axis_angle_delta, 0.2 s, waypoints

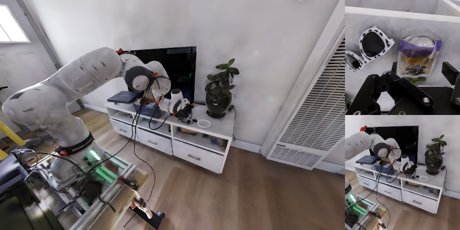R 705 -206 525, 39 6 -92, -11 99 2, 80. Camera -98 -589 1121, 72 44 -54, 48 -87 -7

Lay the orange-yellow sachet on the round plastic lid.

position: 1.1 -0.3 -1.3; rotation: -0.71 -0.70 0.10 1.4
